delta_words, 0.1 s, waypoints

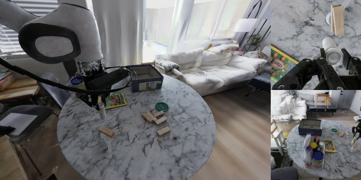R -153 320 329, -1 100 0, -59 0 -80, 34. Camera 505, 1 58 82, 100 -1 0

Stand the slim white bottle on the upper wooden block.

R left 11 up 1 near 26 ccw 8 tipright 1 close 34
